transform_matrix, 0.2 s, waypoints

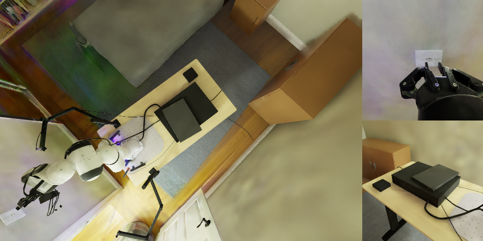R -66 -614 362, 15 -99 0, 0 0 100, 34. Camera 194 489 1452, -8 6 -99, 60 80 0
matrix: 0.989 -0.002 0.150 -0.066 0.150 0.003 -0.989 -0.614 0.002 1.000 0.003 0.362; gripper: 0.034

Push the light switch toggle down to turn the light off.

matrix: 0.989 0.003 0.151 -0.062 0.151 0.002 -0.989 -0.645 -0.003 1.000 0.002 0.361; gripper: 0.035
